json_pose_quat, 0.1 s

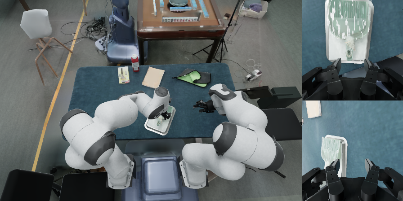R 348 -295 162, 17 55 -82, -25 -78 -58, 55. L 285 -28 165, -1 -4 -100, -33 -94 4, 50. Camera -157 41 1217, 48 0 -88, 0 -100 0
{"right": {"position": [0.348, -0.295, 0.162], "rotation": [0.299, -0.942, 0.146, -0.045], "gripper": 0.055}, "left": {"position": [0.285, -0.028, 0.165], "rotation": [0.019, 0.986, -0.168, -0.002], "gripper": 0.050}}

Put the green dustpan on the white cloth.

{"right": {"rotation": [0.299, -0.942, 0.146, -0.044]}, "left": {"position": [0.287, -0.020, 0.167], "rotation": [0.001, 0.987, -0.159, 0.001]}}
